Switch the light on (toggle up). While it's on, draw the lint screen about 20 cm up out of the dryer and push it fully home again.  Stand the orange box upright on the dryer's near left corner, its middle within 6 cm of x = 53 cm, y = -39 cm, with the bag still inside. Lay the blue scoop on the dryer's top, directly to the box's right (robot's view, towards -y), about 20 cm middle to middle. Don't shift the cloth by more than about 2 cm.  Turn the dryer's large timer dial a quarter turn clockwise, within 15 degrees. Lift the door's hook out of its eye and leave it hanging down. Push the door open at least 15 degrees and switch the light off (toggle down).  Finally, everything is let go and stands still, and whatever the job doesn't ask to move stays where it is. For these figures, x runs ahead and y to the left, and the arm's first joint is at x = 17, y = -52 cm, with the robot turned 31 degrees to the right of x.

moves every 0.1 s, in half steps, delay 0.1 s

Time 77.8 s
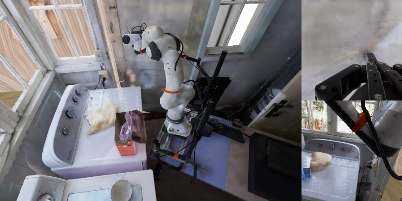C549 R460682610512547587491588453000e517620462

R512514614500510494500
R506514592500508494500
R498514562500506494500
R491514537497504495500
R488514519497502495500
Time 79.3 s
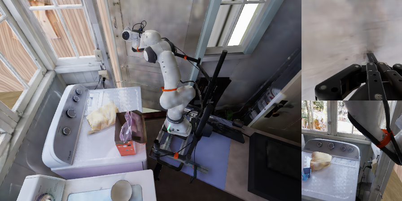C549 R462684628517547587491588454000e513634475

R504496499
R498496479
R492496458
R479494415
R468494374
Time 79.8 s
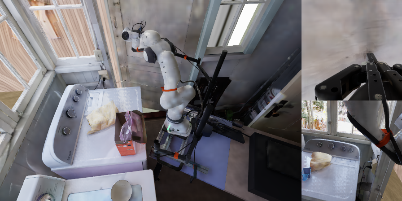C549 R460684627517546587492589454000e512633473

R465494335
R466492311
R472492298
R477494295
R477496295
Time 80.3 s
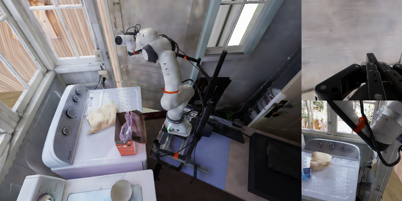C549 R449682603518546587492589454000e511621460

R474496298501498502500
R460496305506490502500
R449494314512486501500
R432492328520478502500
R418490338524472503500
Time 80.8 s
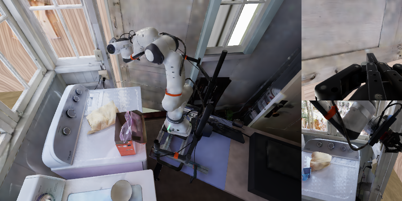C549 R437681571514544588494590456000e514610444

R401488354530464503500
R392488366537458503500
R381488381539456503500
R372490391536456504500
R359494421528466504500
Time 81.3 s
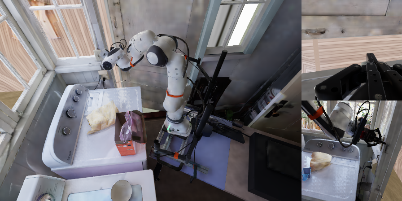C549 R415679548492525596503597475000e513608436

R348500451522474504500
R348506484513484504500
R348512507507490504500
R368514524505494504500
R389516530
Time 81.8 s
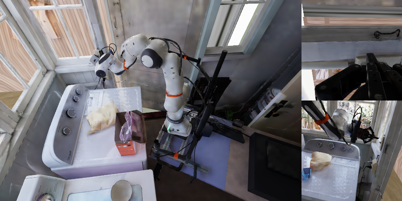C549 R391677540480515597504599485000e504613438

R416514530
R434512524
R454510514
R470508504
R480508496
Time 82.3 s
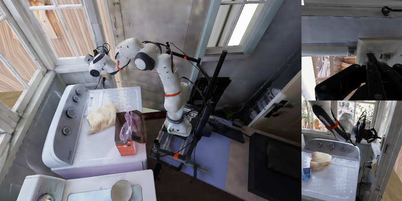C549 R380679546480513597503599487000e495621443

R486506492
R488506490
R491508489
R492508491
R495508494
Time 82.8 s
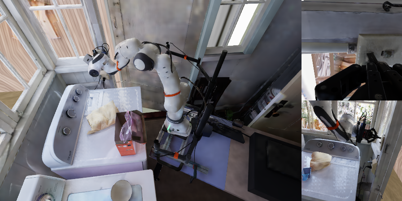C549 R378679546479513597503599487000e494622444

R498504499
hold
hold
hold
hold
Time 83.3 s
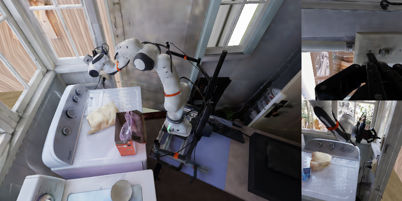C549 R378680545479514597503599487000e494623444

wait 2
R499502502
R502506509
R503508511
R502508515
R500512515499496502500
R498514514
R497520510
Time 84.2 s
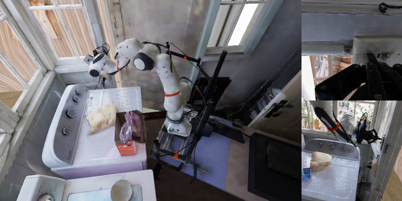C549 R379681547479515597504599486000e493623445

R496522507
R496526507
R496524505
R498526506
R498526506
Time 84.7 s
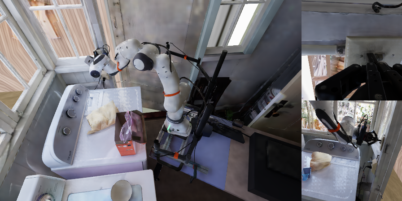C549 R378684547479515597505599486000e493624446

R498526506
R498524506
R499518504
R501516504
R501516504
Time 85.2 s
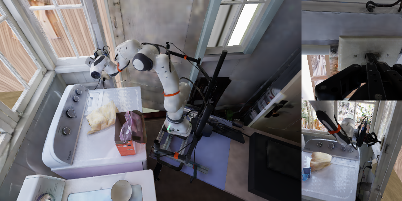C549 R378687548478515596505599486000e492625446

R501516504
R501516504
R501516504
R501516504
R503516505
R503516505
R503516505
R508514488
R513514470
R529506438499500502520
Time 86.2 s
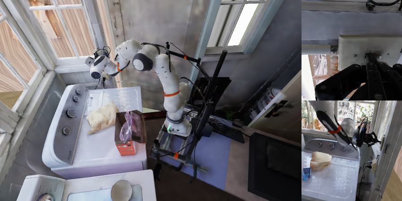C549 R378687547478514596504599486000e492625446

R544496407499502502520
R562484389500502500540
R576466383502504501540
R579454394501504502540
R580452407501504502540
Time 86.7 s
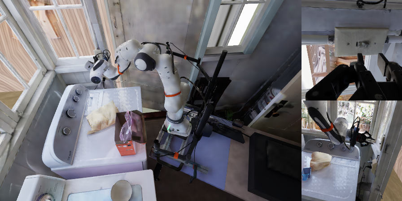C549 R380687533477515596505599486034e495620441

R573460430501504502540
R566468446501504502540
R552478465501504502533
R542484477501504502524
R534486483501504504515
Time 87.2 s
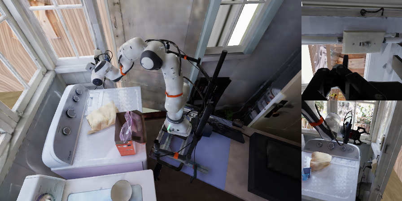C549 R387682524476515596505599486078e502613435

R529488486501504504506
R527488487
R524486488
R522488488
R515490490
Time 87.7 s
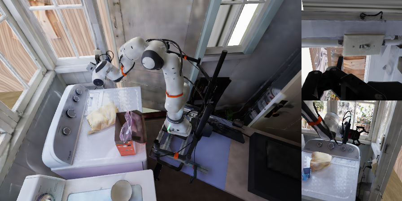C549 R389682523477515596504599486088e504612434

R508494494
hold
hold
R497504503
R496504505
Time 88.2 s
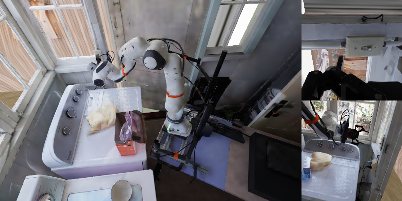C549 R391681521478514596503599486088e505610432

R497502503
R495502503
R495502503
R494502500
R493502502
R495502503
R495502503
R495502503
R495502503
R495500503
R496500501
R496500501
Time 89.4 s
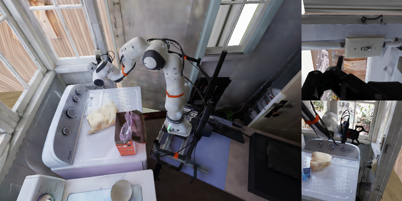C549 R391681522478514596503599486088e505611432

hold
hold
hold
hold
hold
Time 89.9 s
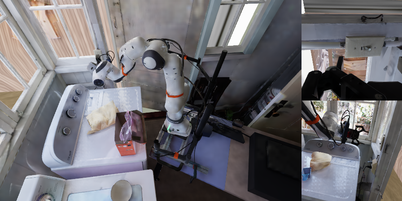C549 R390681522478514596503599486088e505611433

hold
hold
hold
hold
hold
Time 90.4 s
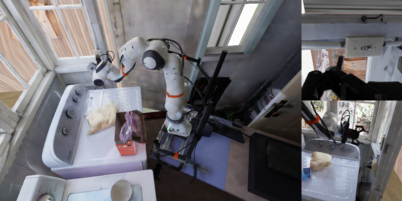C549 R390681522478514596503599486088e505611433

hold
hold
hold
hold
hold
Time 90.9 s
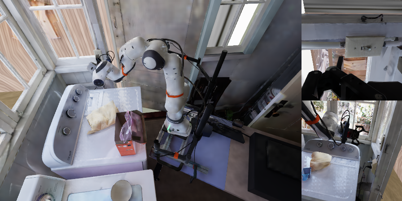C549 R390681522478514596503599486088e505611433

done
